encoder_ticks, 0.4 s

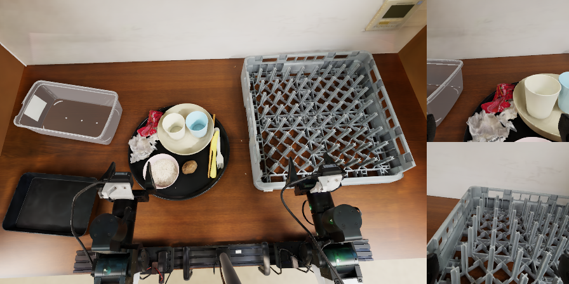R joints 2 0 0 -5 0 -5, 245 -237 194, 100 5 -8, 5 -99 9, 92. L joints 1 2 1 -5 0 3, 243 246 191, 99 -1 -11, -1 -100 -5, 92. Camera 69 27 794, 37 -1 -93, -4 -100 0
2068,2048,2049,1992,2044,1994,92,2055,2069,2059,1988,2047,2083,92

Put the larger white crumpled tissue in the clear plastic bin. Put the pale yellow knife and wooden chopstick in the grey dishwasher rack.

2299,2216,2102,2031,2281,2052,37,2031,2292,2120,2062,1999,2057,81
